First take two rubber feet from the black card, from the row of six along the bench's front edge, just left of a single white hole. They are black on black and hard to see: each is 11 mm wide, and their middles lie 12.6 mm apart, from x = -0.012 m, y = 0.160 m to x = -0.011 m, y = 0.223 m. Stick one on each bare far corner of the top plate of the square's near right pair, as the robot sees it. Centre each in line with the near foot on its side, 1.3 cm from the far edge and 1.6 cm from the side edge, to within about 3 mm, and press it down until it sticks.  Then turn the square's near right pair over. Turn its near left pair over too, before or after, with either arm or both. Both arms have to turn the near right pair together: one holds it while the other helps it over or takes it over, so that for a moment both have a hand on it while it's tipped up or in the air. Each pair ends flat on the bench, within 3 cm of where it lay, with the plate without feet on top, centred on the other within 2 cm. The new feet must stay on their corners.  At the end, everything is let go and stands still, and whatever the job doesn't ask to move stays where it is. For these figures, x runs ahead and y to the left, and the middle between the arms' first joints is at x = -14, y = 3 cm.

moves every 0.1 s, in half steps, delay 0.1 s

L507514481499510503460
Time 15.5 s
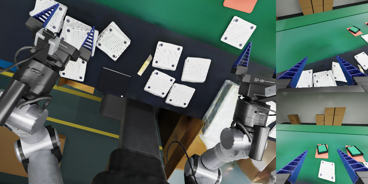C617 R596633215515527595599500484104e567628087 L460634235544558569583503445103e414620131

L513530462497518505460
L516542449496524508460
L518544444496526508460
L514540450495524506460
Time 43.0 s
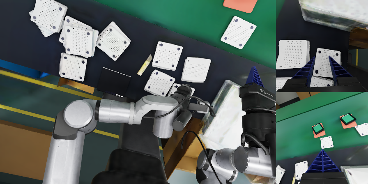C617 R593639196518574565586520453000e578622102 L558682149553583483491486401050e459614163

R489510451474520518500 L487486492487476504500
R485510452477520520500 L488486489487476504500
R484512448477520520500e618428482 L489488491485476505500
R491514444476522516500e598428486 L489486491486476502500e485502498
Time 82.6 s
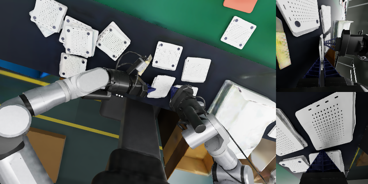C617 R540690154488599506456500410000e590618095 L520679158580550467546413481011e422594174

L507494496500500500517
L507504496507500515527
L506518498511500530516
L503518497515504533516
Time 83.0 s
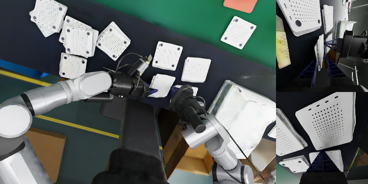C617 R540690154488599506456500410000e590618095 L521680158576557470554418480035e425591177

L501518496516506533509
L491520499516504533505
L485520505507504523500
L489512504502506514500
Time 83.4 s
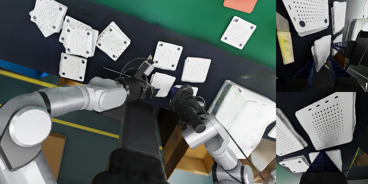C617 R540690154488599506456500410000e590618095 L520684157560576475571435472048e440578186

L495506506505502509500
L503498501509500508500
L490498503509500510500
L481500506510500513500
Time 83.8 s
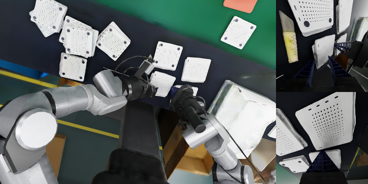C617 R540690154488599506456500410000e590618095 L519686158556579475574439471048e441577186

L480498508510498512500e393582452
L484494509509498510500e387590447
R500484500 L484482522508490506500e409560455
R502468499 L493466519502492499500
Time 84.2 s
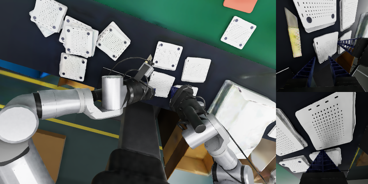C617 R540689154488599506456499410000e590618097 L515684160550585480578447468048e429584182

R506448506498500494500 L489452505499500498540
R506436513496500489500 L473446515500502500540
R509420541495500483540 L456436535502502499540e444456488
R517412562492498480540 L442432549502500499523e433448479
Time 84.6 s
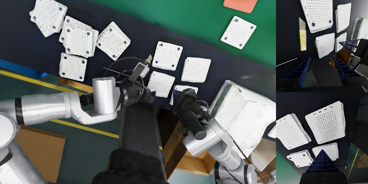C617 R542677156495600501456499410011e591614105 L510673163550584479577446468092e420579179

R523430573494500481540e496444614 L442448549500498500511
R520456563495502485540e501440592 L454466541
R521472548495500485540 L465476536
R516476537495500489540 L470482530
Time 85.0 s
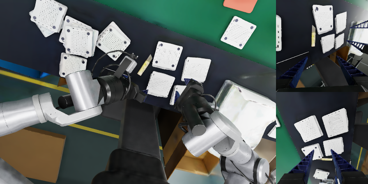C617 R545666167505600498456500410067e589607121 L501665170550584479577445468103e411572176

R507484523496500495528 L481488519
R508488520496500495513e508460533 L484492515
R506490519496500495500e511452534 L484494515
R513492523500500492500 L482496516
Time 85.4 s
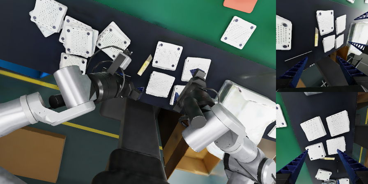C617 R547663173510599495456499410103e588600129 L496663175550584479577445468103e408569175

R509494516 L487496512
R506494513499500496500 L488496510
R504496511e507462523 L490496509
R503496510499500496500e510454524 L488498510
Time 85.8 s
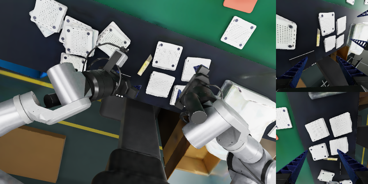C617 R547662175511599494456499410103e588596133 L494662176550584479578446468103e407568174

R512494513498500494500 L490498509
R505496509 L490498509
R502498506 L495498506
Re502484508
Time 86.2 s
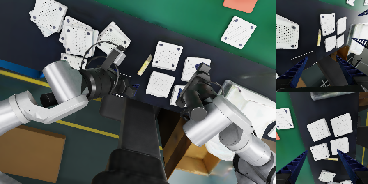C617 R549661177514599493456500410103e589591135 L493661178550584479578446468103e407568174

Re502484508
R505500503
hold
hold
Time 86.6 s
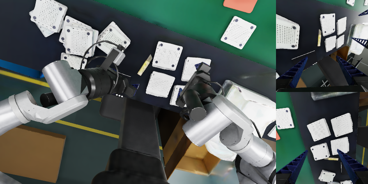C617 R549661177514599493456500410103e589589136 L493661178550584479578446468103e406568174

hold
hold
hold
hold
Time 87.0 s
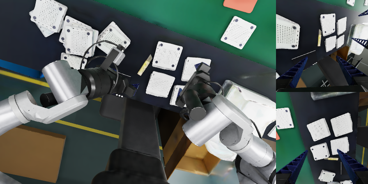C617 R549661177514599493456500410103e589589136 L493661178550584479578446468103e406568174

hold
hold
hold
hold
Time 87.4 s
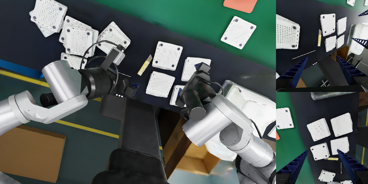C617 R549661177514599493456500410103e589589136 L493661178550584479578446468103e406568174

hold
hold
hold
